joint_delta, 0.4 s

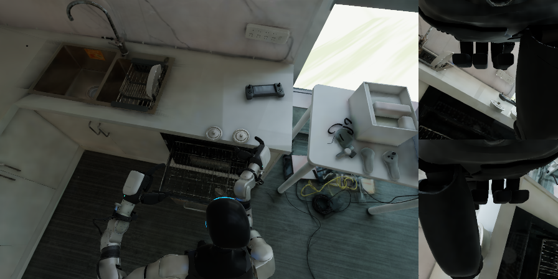R joints -74 -9 -8 0 -47 71 2, 493 -165 48, 77 32 -55, -44 90 -9, 95, tips -7 -54 199, -6 -169 207, 2 -81 117, 27 -85 123, 49 -87 125. L joints 1 67 15 6 -18 -44 2, 310 204 138, 37 -85 -37, -82 -11 -56, 105, tips -30 -38 209, -28 -161 211, -24 -74 121, -47 -80 116, -69 -87 113. Camera 65 21 996, 43 0 -90, -4 -100 -1

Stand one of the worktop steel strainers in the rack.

R427564404581534470386509t500500500i500500500
